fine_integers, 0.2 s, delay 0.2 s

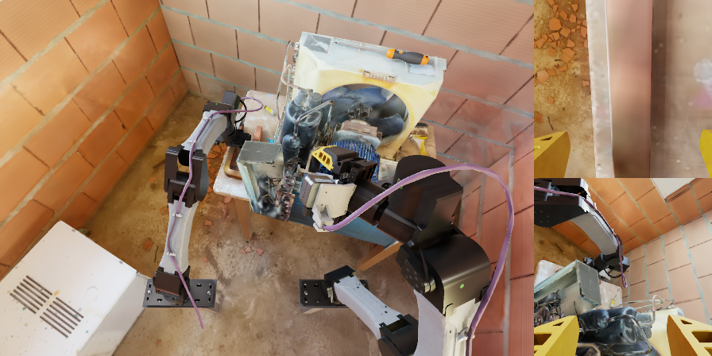R 147 -105 483, 67 67 -31, 58 -20 79, 52. L 515 97 32, 20 -8 -98, -21 -98 3, 78. Camera -100 -20 916, 47 -1 -88, 0 -100 1
14663,-10533,48260,15515,19065,17656,5194,51452,9711,3180,30505,-3219,3269,7789

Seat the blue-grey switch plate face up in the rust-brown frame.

14668,-10530,48247,15498,19083,17633,5246,51172,8877,16256,28525,-4786,5301,7790
